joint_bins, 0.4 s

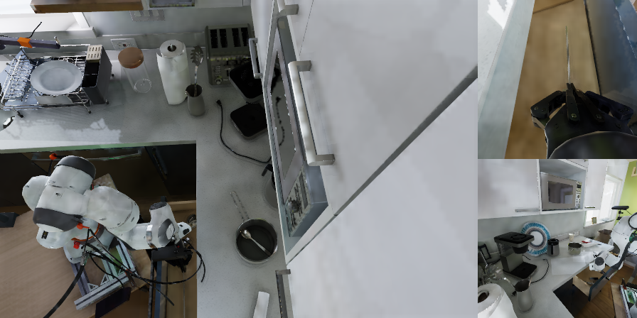R joints -45 12 3 -151 -103 146 -3, 265 -339 -116, -11 -63 -77, -86 45 -24, 4. Camera 358 -620 1315, 25 39 -89, 85 -52 1

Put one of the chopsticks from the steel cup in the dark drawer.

129 141 128 134 119 125 140 1
